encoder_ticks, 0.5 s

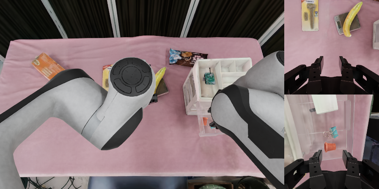R joints 20 -17 -29 -147 -1 126 41, 401 -285 214, -8 14 -99, -100 5 9, 43. L joints -18 -10 -15 -138 7 137 -85, 439 -13 262, 21 2 -98, 4 -100 -1, 34. Camera 234 -35 849, 37 0 -93, 0 -100 0
2277,1856,1724,377,2039,3487,2519,43,1846,1936,1877,482,2122,3612,1084,34

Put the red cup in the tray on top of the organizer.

2286,1938,1722,348,2089,3586,2470,43,1846,1936,1877,484,2122,3612,1084,34
